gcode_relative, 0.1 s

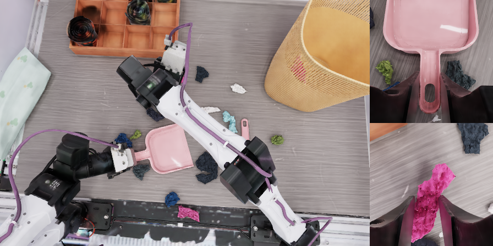R 410 62 57, 63 -20 -75, -34 -94 -3, 32. L 178 145 47, 28 -79 -54, -94 -34 0, 25. Camera 161 -1 751, 18 1 -98, 7 -100 0

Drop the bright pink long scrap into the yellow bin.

T1 G91 G1 X1.6 Y1.1 Z8.2 A0.3 B-0.4 C0.0 S24.8
T2 G91 G1 X0.0 Y0.0 Z0.0 A0.0 B0.0 C0.0 S0.0
